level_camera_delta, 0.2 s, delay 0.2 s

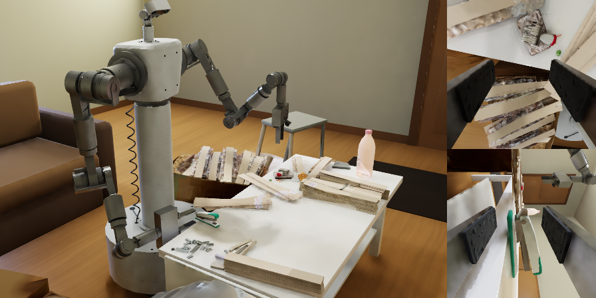R -131 898 1636, 72 -1 70, -1 -100 0, 48. L 284 723 2129, 0 100 -1, -36 0 -93, 55. Camera 912, 0 34 94, 100 0 0

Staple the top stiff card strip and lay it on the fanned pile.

R494446493500501500456 L501499498500500500499
